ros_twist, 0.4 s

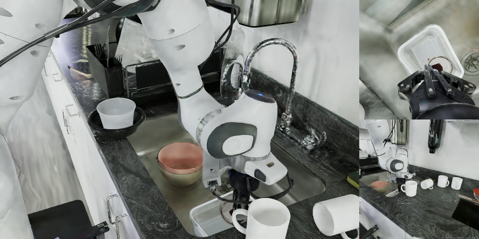R 510 4 58, -8 -1 -100, 52 85 -6, 8. Camera 86 -514 727, 39 77 -50, 89 -45 0

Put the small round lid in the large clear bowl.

twist: {linear: {x: 0.000, y: -0.002, z: -0.028}, angular: {x: 0.00, y: 0.00, z: 0.00}}
gripper: {position: 0.000}
